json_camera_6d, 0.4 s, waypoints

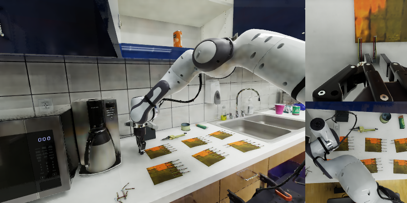R -72 314 770, 5 99 13, 40 10 -91, 20. Camera 424, -5 -99 -13
{"arm": {"position": [-0.072, 0.314, 0.770], "rotation": [0.916, -0.099, 0.388, 0.397, 0.098, -0.913], "gripper": 0.020}}

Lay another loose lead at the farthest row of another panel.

{"arm": {"position": [-0.072, 0.289, 0.736], "rotation": [0.879, -0.105, 0.464, 0.473, 0.089, -0.876], "gripper": 0.020}}
